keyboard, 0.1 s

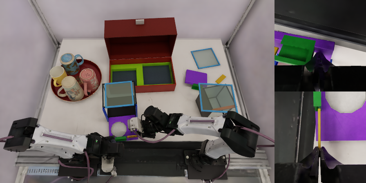R 4 932 272, -71 70 -7, -10 0 100, 4. L -133 953 260, 19 93 31, -97 23 -9, 0. Camera 981, -1 87 49, 100 1 0

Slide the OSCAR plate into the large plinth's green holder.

R> f1 x4
